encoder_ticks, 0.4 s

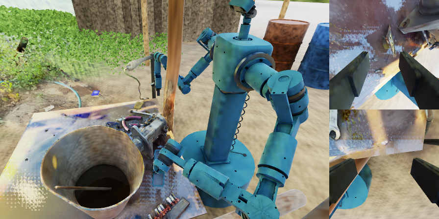R joints 129 -87 73 105 19 -139 -154, 384 -422 132, 1 -1 -100, 1 -100 1, 72. L joints 32 46 -20 -93 -94 63 -31, 446 307 110, 1 -59 -81, -15 -80 58, 40. Camera 476 858 835, -9 -82 -56, -99 11 0
3514,1057,2876,3240,2263,461,292,72,2417,2570,1817,985,979,2765,1699,40

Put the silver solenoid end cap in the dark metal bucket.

3514,1057,2876,3240,2263,461,292,72,2436,2581,1816,1005,976,2741,1698,40
